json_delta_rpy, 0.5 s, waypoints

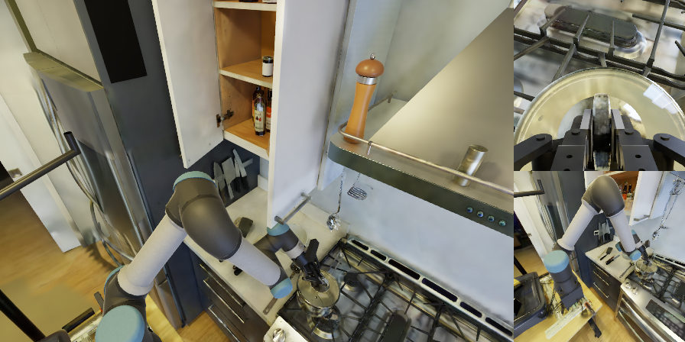R 623 -269 208, 22 -65 -73, -94 -33 1, 13. Camera 26 -485 1154, 59 56 -58, 68 -73 0

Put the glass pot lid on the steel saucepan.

{"arm": {"position": {"x": -1.6, "y": 0.4, "z": 10.1}, "rotation": {"roll": 0.0, "pitch": -0.1, "yaw": 0.0}, "grip": 0.65}}
